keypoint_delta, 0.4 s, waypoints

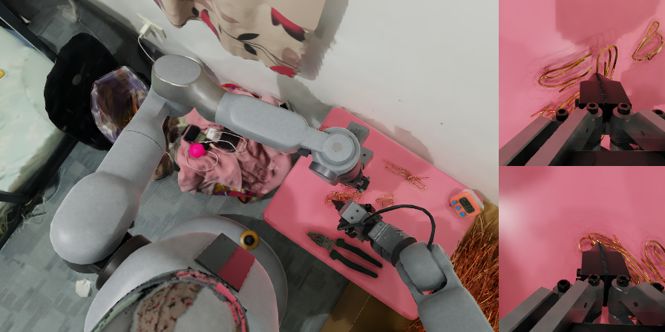R 225 1006 79, -42 76 50, 64 -15 76, 0. L 285 998 114, 41 90 -16, 75 -43 -50, 1. Camera 1669, 0 98 17, 100 0 0

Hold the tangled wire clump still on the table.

R482489495530514501530511500 L497504506498501505504497501
